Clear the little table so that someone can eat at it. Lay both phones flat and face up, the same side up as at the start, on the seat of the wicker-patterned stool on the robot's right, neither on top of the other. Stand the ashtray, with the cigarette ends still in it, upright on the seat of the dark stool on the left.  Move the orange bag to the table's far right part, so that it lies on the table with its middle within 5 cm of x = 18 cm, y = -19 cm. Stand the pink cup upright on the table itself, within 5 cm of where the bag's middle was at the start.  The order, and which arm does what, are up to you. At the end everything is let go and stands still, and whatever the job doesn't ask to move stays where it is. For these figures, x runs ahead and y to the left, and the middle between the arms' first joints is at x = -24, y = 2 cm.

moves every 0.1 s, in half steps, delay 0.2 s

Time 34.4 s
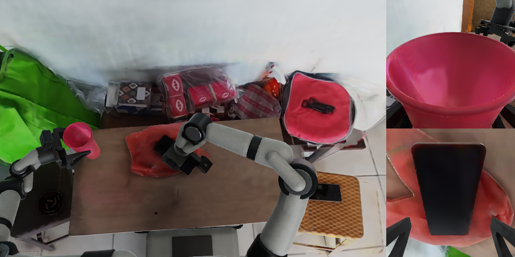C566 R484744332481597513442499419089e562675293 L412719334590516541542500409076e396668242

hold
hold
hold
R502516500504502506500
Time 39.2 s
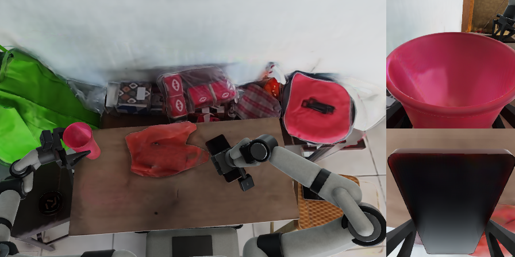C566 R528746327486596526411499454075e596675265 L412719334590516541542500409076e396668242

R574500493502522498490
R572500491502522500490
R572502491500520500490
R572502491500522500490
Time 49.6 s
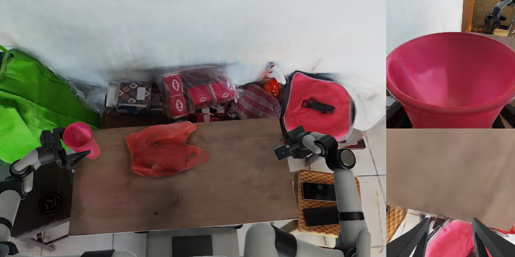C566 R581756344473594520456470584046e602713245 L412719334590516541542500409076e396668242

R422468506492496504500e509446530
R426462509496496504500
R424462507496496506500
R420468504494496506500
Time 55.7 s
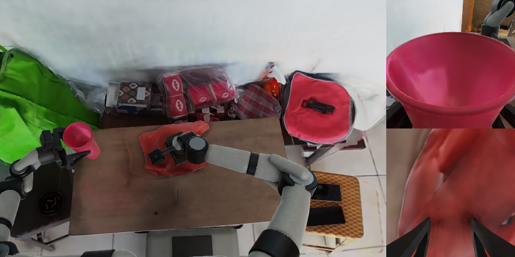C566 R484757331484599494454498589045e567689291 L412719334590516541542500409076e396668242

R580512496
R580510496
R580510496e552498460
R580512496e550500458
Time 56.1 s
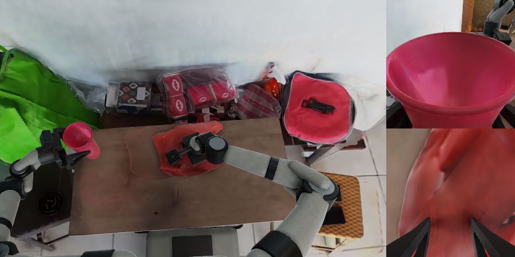C566 R498757331484599494453498588045e577686285 L412719334590516541542500409076e396668242

R582514492
R582512492
R582512494
R580512494
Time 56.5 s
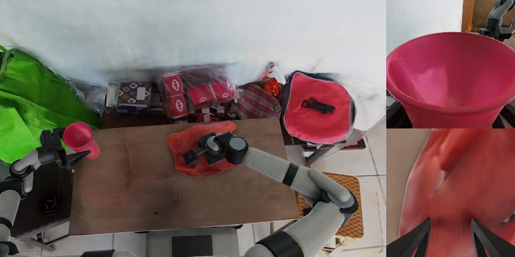C566 R512757331484598494453498588045e586683277 L412719334590516541542500409076e396668242

R580512492
R580510492
R580512492
R580512494e526494461
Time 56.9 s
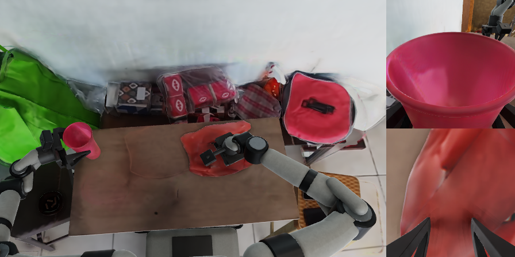C566 R527757331484599494453498588045e592679270 L412719334590516541542500409076e396668242

R576512495e522498467
R569514489
R541500488
R526484495
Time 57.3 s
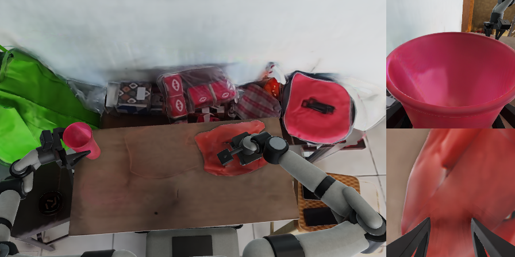C566 R540756331484599495454497588045e596677263 L412719334590516541542500409076e396668242

R518458499
R516438503
R518422509502500498529
R514422505500498498529
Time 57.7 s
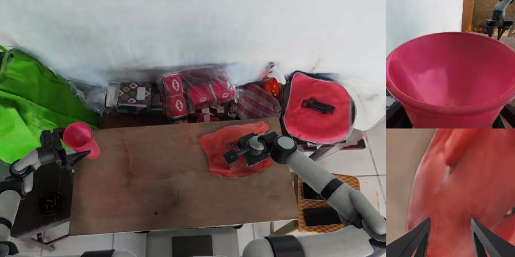C566 R544752330484598492455500589045e597674260 L412719334590516541542500409076e396668242

R510438500498498498533
R510452502500498498519
R508478498498500500509
R506492496
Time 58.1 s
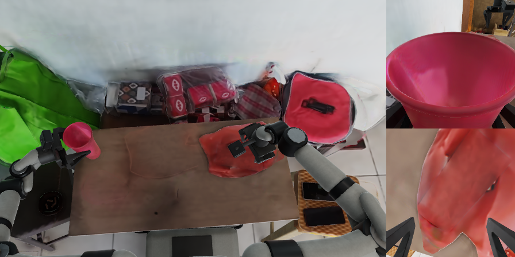C566 R546738332485599493454499589084e597668257 L412719334590516541542500409076e396668242

R504500496
R504500496
R504500496
R504500496
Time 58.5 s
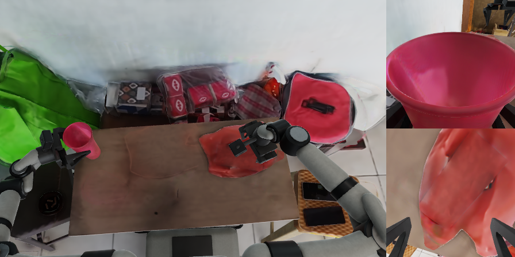C566 R546736332484598493454499589088e597667257 L412719334590516541542500409076e396668242

R504500498
hold
hold
hold
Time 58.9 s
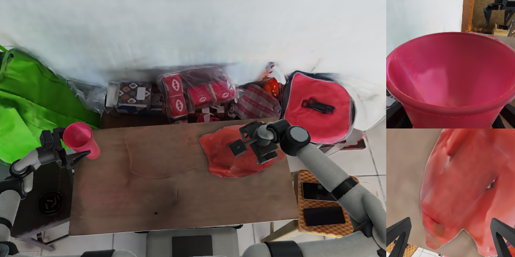C566 R547736331485598492454500589088e597667257 L412719334590516541542500409076e396668242

L522502503
L542504506
L562504507500504500490
L568504509
L570504511500504500490
L570506509500506500490
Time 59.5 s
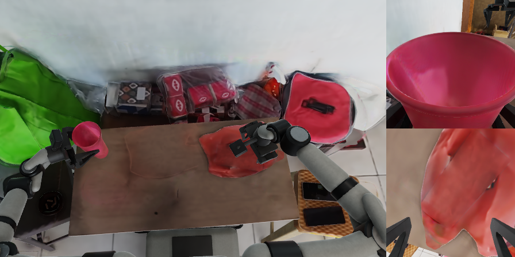C566 R547736331485598492454500589088e597667257 L420720335590516541542499409076e397667242

L568506509
L568508509
L568510509500504500490
L570508507
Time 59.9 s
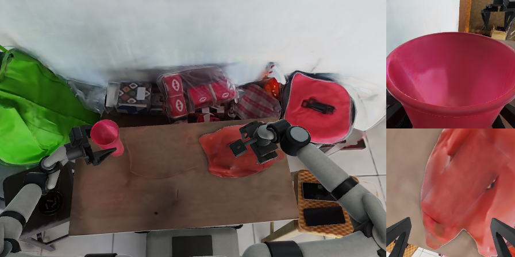C566 R547736331485599492454500589088e597667257 L433722337591516539540500408076e397667244

L570508507498504500490
L570506507
L568504509500504500490
L570504505
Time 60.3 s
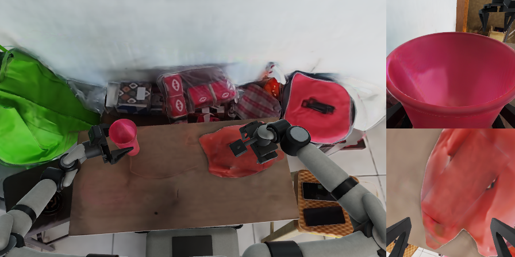C566 R547736331485599492454500589088e597667257 L447723339591515538538499408076e398668247

L572504505
L572502505500504502490
L570504505
L570506505500504500490
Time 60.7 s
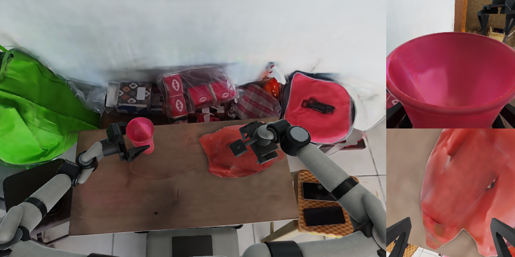C566 R547736331485599492454500589088e597667257 L460724341592515536537499407076e400668251

L556526503
L542542502
L520550499
L504546498
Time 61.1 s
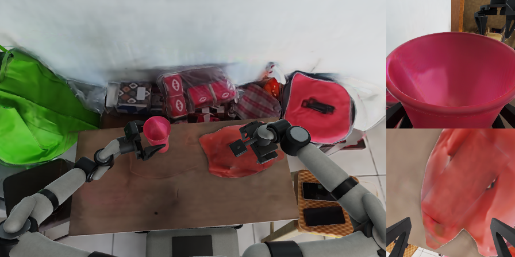C566 R547736331485599492454500589088e597667257 L472726342593515534535499406076e402671257

L498534500
L498524500
L500512500500502500515
L500504500502500502515
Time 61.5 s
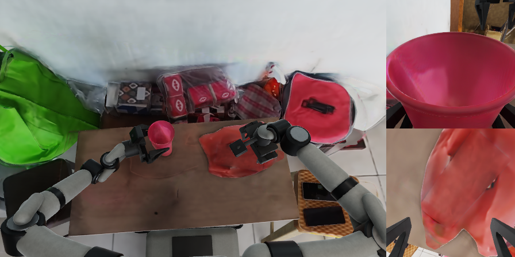C566 R547736331485599492454500589088e597667257 L474734342593515534535498406076e402675260

L498502500500500502512
hold
L484498493
L470498489
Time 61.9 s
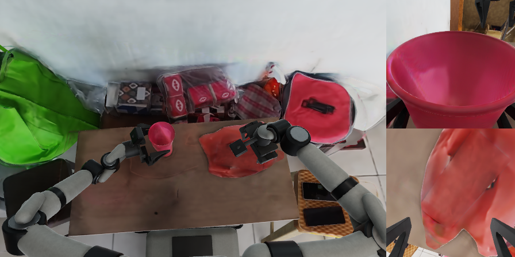C566 R547736331485599492454500589089e597667257 L474735342593516534535499406088e402676260

L451494484
L441490477
L435488477
L441486477
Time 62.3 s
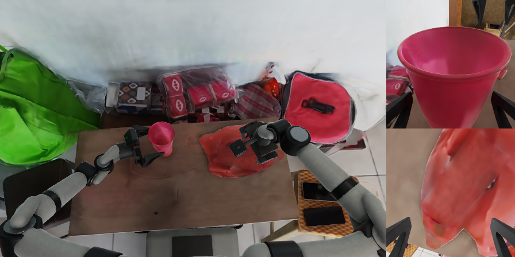C566 R547736331485598492454500589089e597667257 L468735340593517533534499406088e401674257

L465490486
L467480486
L461466484
L455460486
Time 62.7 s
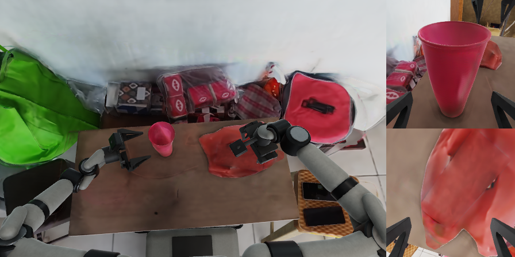C566 R547736331485598492454500589089e597667257 L458733336593517534534499406088e399671251

L464460490
L486474493
L494490500
hold
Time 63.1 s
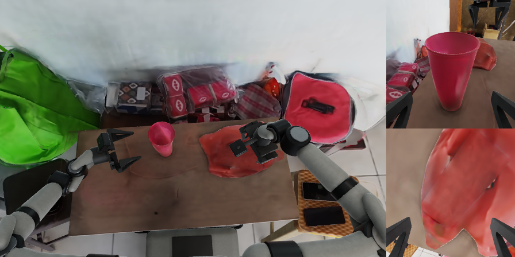C566 R547736331485598492454500589089e597667257 L451726333593516534534499406088e398668246

hold
hold
hold
hold
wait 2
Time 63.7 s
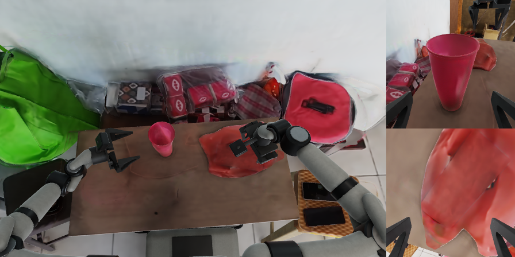C566 R547736331485598492454500589089e597667257 L451726333593516534534499406088e398667246

hold
hold
hold
hold
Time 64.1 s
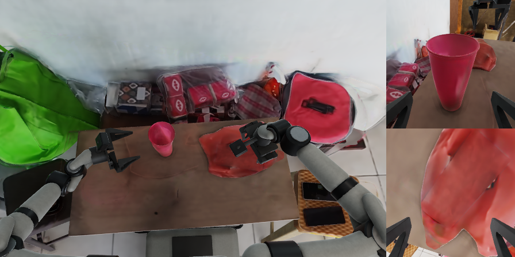C566 R547736331485598492454500589089e597667257 L451726333593516534534499406088e398667246

hold
hold
hold
hold
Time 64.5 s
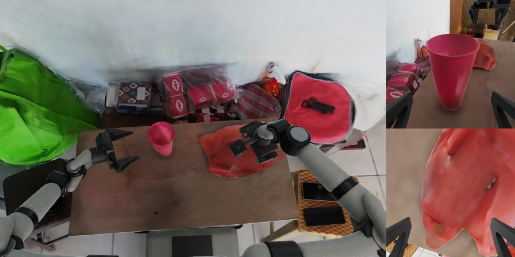C566 R547736331485598492454500589089e597667257 L451725333593516534534499406088e398667245

done
